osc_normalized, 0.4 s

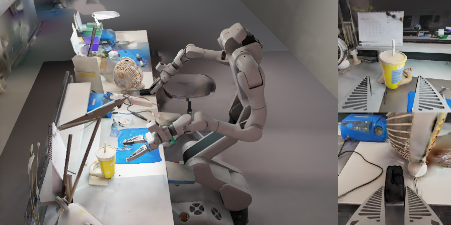R 427 -493 30, 67 2 -74, 2 -100 0, 52. L 596 271 131, 93 14 -35, 15 -99 0, 119. Camera 516 1569 1246, -8 -82 -56, -99 10 0

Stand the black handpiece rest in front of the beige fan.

[0.024, -0.013, -0.025, -0.004, 0.004, -0.017, 0.24, 0.040, 0.021, -0.005, -0.001, 0.005, 0.022, -1.00]
